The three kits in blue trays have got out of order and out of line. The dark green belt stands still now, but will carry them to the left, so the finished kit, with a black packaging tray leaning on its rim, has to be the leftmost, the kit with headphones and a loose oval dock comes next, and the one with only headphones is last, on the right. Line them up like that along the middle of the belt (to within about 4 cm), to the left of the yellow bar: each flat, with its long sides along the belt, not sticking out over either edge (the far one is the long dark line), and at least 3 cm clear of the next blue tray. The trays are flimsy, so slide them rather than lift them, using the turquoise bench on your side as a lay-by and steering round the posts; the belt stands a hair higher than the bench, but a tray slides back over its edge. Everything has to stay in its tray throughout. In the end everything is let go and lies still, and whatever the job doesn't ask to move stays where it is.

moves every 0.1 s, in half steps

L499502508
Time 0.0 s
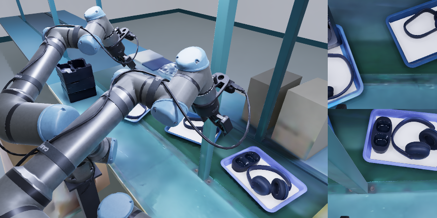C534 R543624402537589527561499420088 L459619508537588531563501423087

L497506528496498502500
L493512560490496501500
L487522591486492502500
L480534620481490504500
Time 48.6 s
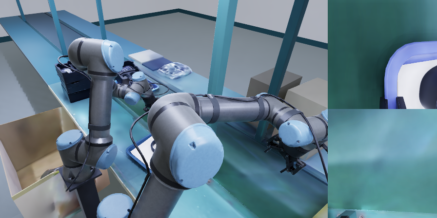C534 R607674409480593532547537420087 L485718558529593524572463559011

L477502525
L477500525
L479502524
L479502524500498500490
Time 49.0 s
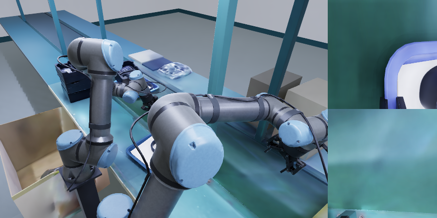C534 R607674409480593532547537420087 L481718563529593524572463559011

L477502525
L477500525
L477502525
L479502526
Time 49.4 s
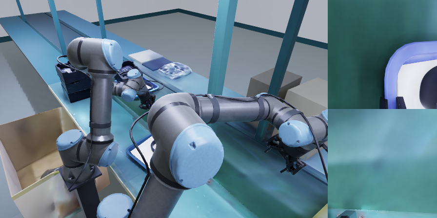C534 R607674409480593532547537420087 L477718567529593524572463559011

L477502525
L477500523500498500490
L477502523
L477502525
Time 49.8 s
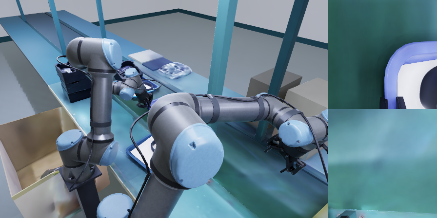C534 R607674409480593532547537420087 L473718571528593524571463560011

L477502525
L477502525
L477502523
L477502525500498500490
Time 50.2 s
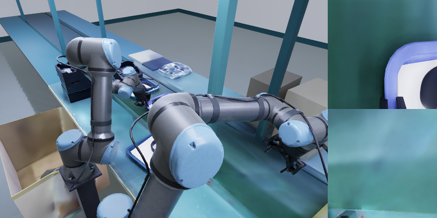C534 R607674409480593532547537420087 L468718576528593524571463560011

L477502523
L477502525
L479502522
L481500520
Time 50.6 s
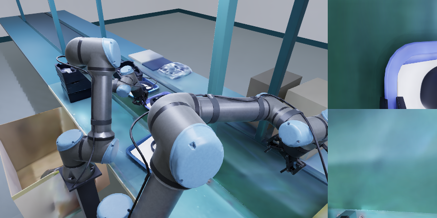C534 R607674409480593532547537420087 L465718580528593524571463560011

L486502516
L488504513
L491504509
L493504507
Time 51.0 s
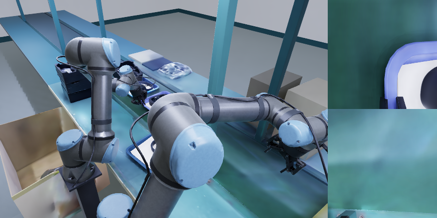C534 R607674409480593532547537420087 L463718582528593525571463560011

L495504505500498500524
L498506502500498500524
L498502500500498500524
L498502498498500500514
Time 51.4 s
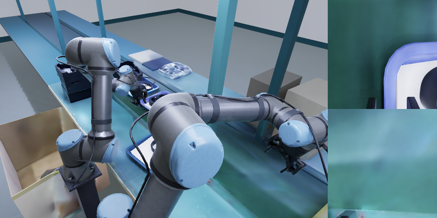C534 R607674409480593532547537420087 L462718582528593525570462561033

L497494496
L495484495
L493474495
L491474493
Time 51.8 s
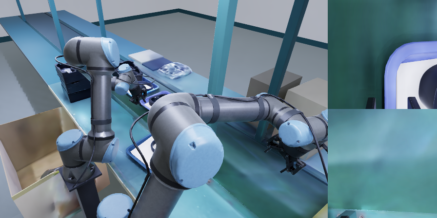C534 R607674409480593532547537420087 L461716581528593524570463561035

L491472491
L491470491
L491470491
L489470491
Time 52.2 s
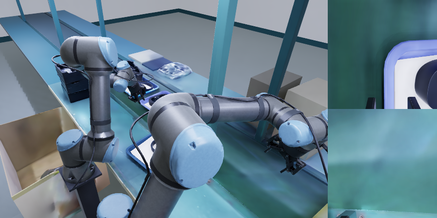C534 R607674409480593532547537420087 L460710580528593524570463561035

L493482493
L497492496
hold
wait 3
L516486486
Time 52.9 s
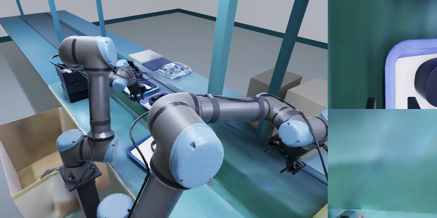C534 R607674409480593532547537420087 L459708579528593524570463561035

L555448442498500502500
L603398379496498503500
L633358315493498505500
L633342266493498507500
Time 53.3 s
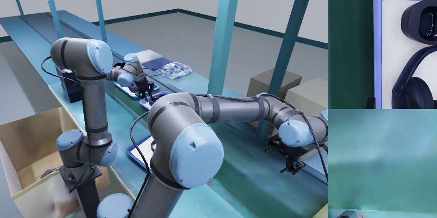C534 R607674409480593532547537420087 L474693561526594522570466563035

L580396338495498505500
L556406332
L538412321498498504500
L536396283
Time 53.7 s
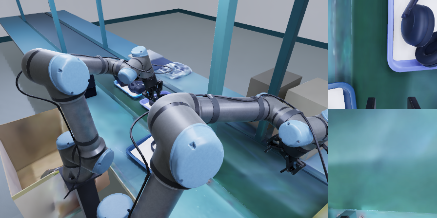C534 R607674409480593532547537420087 L489670521523595520570469564035

L511436360
L501474438
L500494486
hold
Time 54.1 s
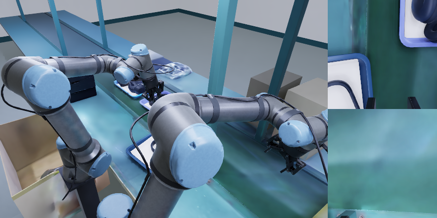C534 R607674409480593532547537420087 L490665508523595520571470564035

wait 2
L503506488500498502500
L513522455
L525544408
L529566362502498502500
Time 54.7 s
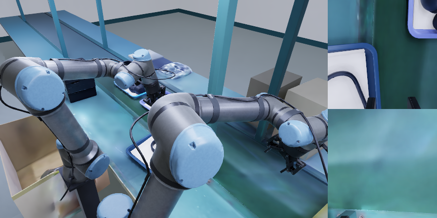C534 R607674409480593532547537420087 L492670498521596520570471565035

L523578327
L505588303504496500500
L484590297504496498500
L464590300507496495500
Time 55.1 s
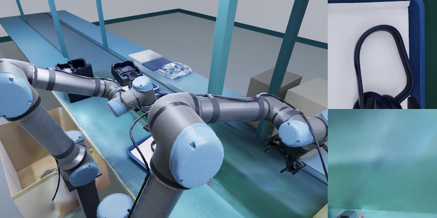C534 R607674409480593532547537420087 L493686463521595523569469566035

L445584318507496493500
L432576341505496493500
L431562373503498492500
L441546408503498492500
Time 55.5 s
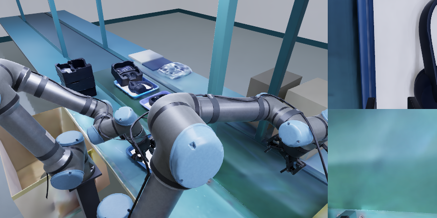C534 R607674409480593532547537420087 L481699435525593526566464566035

L460528445503500494500
L483512478
L495502495
hold
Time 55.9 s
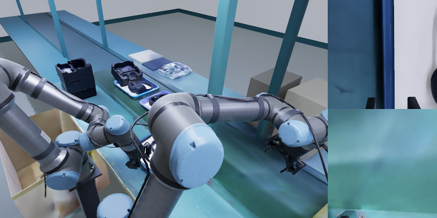C534 R607674409480593532547537420087 L478701431526593527565462566035

hold
hold
hold
L508510499
L516518500
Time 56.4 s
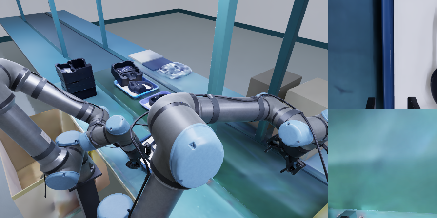C534 R607674409480593532547537420087 L478702431526593527565462566035

L520526498
L518524500
L514526502
L511528507
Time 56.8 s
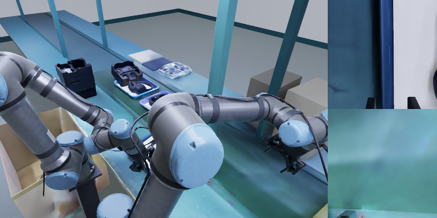C534 R607674409480593532547537420087 L481706431526593527565462566035

L507530509
L505526507
L505522505
L505520505
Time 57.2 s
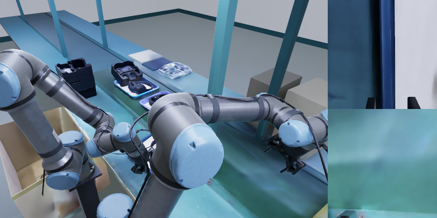C534 R607674409480593532547537420087 L483711432526593527565462566035

L505520507
L505518505
L505516505
L506516503
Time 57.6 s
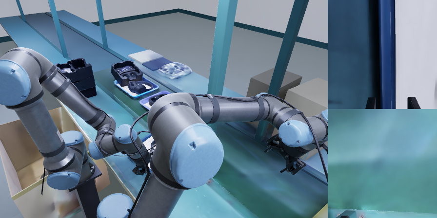C534 R607674409480593532547537420087 L484714433526593527565462566035

L502510502
L502510502
L502508502
L504510502
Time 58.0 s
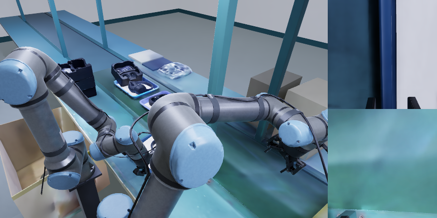C534 R607674409480593532547537420087 L484716434526593527565462566035

L504508502
L502510502
L502508502
L502508502
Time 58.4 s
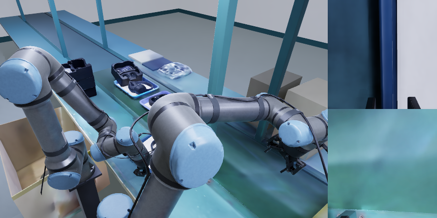C534 R607674409480593532547537420087 L484718434526593527565462566035

L502506502
L502506502
L502506502
L502506502
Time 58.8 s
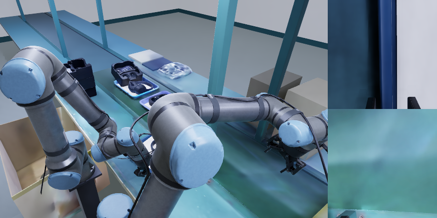C534 R607674409480593532547537420087 L485719434526593527565462566035

L502506500
L502506500
L502506500
L502504502
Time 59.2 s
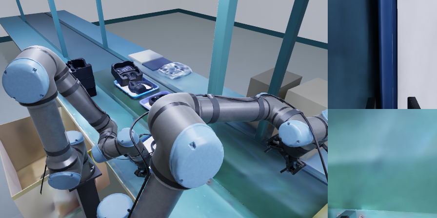C534 R607674409480593532547537420087 L485720435526593527565462566035

L502504502
L502500500500498500465
L500498500500498500465
L500496500500500500466
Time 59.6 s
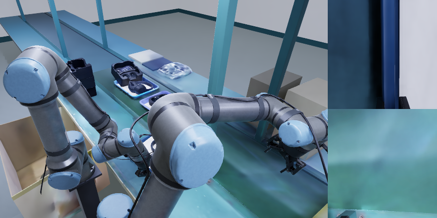C534 R607674409480593532547537420087 L485720435526593527565463566017

L502496500500500500483
L502498500500500500489
L502500500500500500489
L502498500500500498489
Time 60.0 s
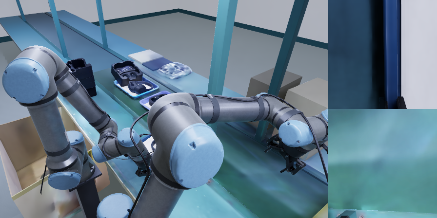C534 R607674409480593532547537420087 L485720435526593527565463566011

hold
hold
L500496500
L500492500
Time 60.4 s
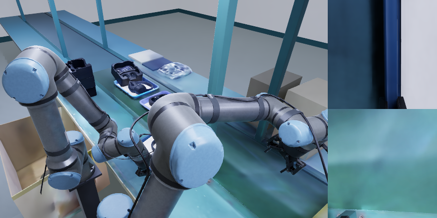C534 R607674409480593532547537420087 L485719435526593527565463566011

L504494502
L507496505
L513498510500502500490
L515498512
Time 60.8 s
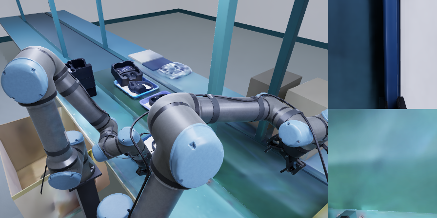C534 R607674409480593532547537420087 L486719436526593527565463566011

L522500515
L524500517500502500490
L528500521
L522498519
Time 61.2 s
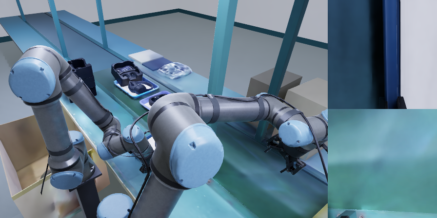C534 R607674409480593532547537420087 L490719439526593526566463565011

L524498519500502500490
L524498517
L528500521
L524500517500502500490
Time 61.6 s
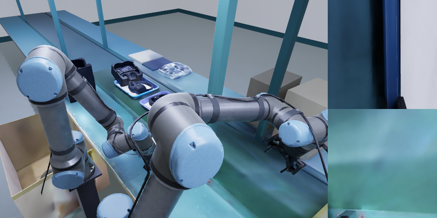C534 R607674409480593532547537420087 L494719442526593526567463565011

L526500519
L524500519
L528500521500502498490
L524498519
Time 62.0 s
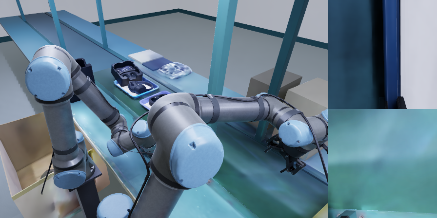C534 R607674409480593532547537420087 L498719445527593526568463564011

L526498519
L526498521
L528500521500502500490
L524500519
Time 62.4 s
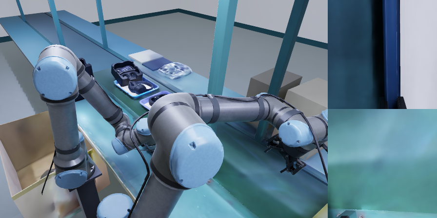C534 R607674409480593532547537420087 L503718449527593526568462563011

L524500519
L524500521
L528500521500502500490
L526500519
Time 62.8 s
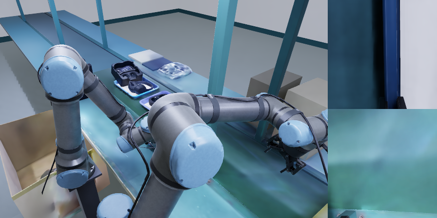C534 R607674409480593532547537420087 L507718453528593525569462562011

L526500519
L524500521
L526500521500502500490
L524500519
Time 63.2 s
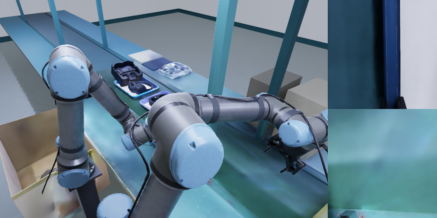C534 R607674409480593532547537420087 L511718456528593525569463562011

L526500519
L526500521
L527500523500502500490
L524500521
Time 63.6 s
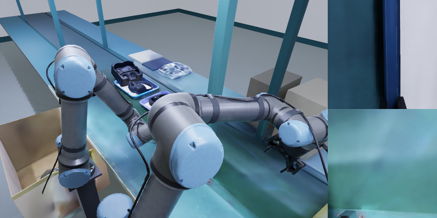C534 R607674409480593532547537420087 L516718460528593525570463561011

L524500519
L524500519
L528500521500502500490
L526500521
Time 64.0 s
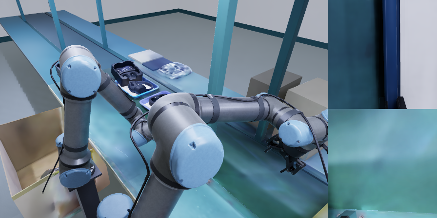C534 R607674409480593532547537420087 L520718463528593525570463560011

L526500519
L524500519
L526500521500502500490
L524500521
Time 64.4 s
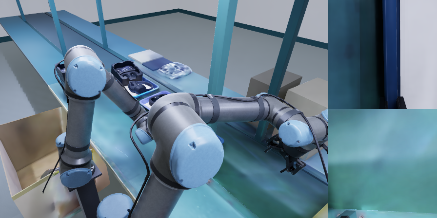C534 R607674409480593532547537420087 L525718467528593525571463560011

L526500521
L526500521
L528500521498502500490
L524500519
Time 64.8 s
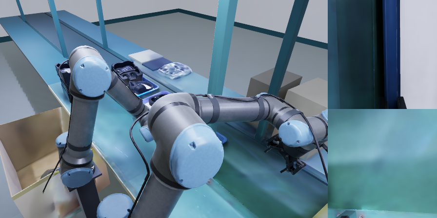C534 R607674409480593532547537420087 L529718471528593524572463559011

L524500519
L524502521
L527502523500502500490
L526500521
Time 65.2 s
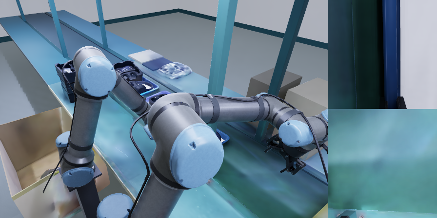C534 R607674409480593532547537420087 L533718474529593523572463559011

L524500519
L524500519
L526500521
L526500521500502500490
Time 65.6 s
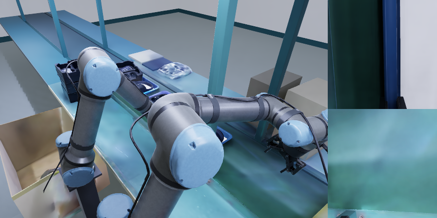C534 R607674409480593532547537420087 L538718478529593523572463558011

L522500519
L520502517
L516502514
L515502512
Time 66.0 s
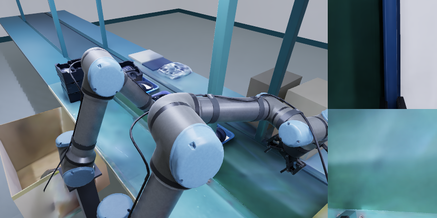C534 R607674409480593532547537420087 L541718480529593523573463558011

L509502507
L507504507
L503504504500502500524
L504504502500502498524
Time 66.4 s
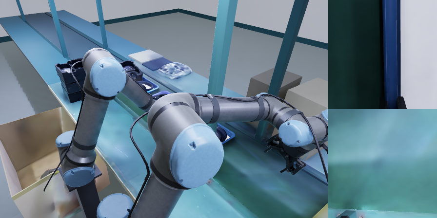C534 R607674409480593532547537420087 L542719481529593523573463557016

L502500500500500498524
L500500500500500500513
L496492498
L495484495
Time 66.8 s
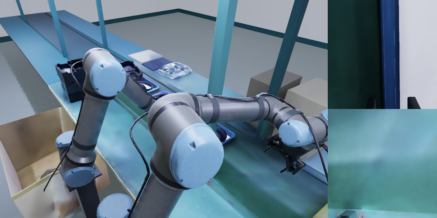C534 R607674409480593532547537420087 L542718481529593523573463557034

L493472495
L491472493
L491470493500498500540
L491470491500498500540
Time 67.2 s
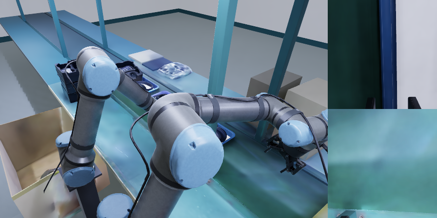C534 R607674409480593532547537420087 L541713480529593523573463557042

L489468491500500500540
L489470491500500498539
L493482495500500498525
L496492498500500500513
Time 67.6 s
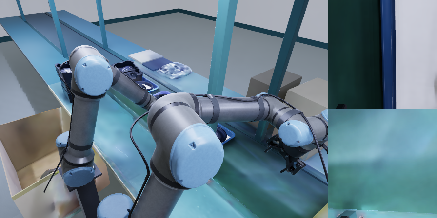C534 R607674409480593532547537420087 L539709479530593523573463557087

hold
hold
hold
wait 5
L498478498
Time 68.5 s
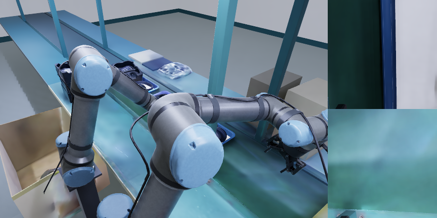C534 R607674409480593532547537420087 L539708479529593523573463557087

L488426486
L469364472
L449326458
L439334454
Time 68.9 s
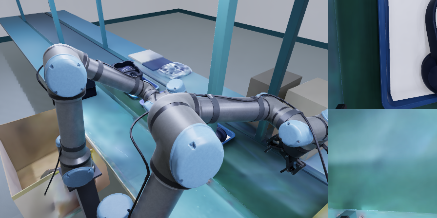C534 R607674409480593532547537420087 L533684473529593523573463557087

L450382464
L474446483
L493488495
hold
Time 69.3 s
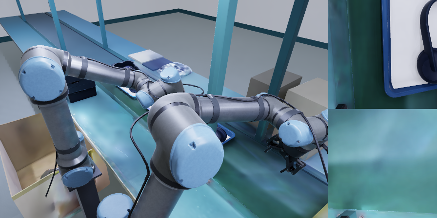C534 R607674409480593532547537420087 L528673470529593523573463557087

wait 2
L505518507
L519560522
L532610538500498500500
L531642546
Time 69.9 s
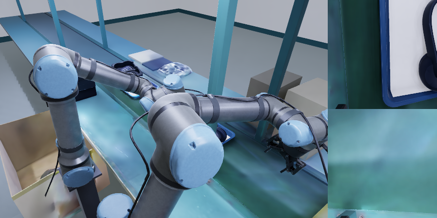C534 R607674409480593532547537420087 L532686475529593523573462557087

L521636541500496500500
L511600527
L505548511
L500514504
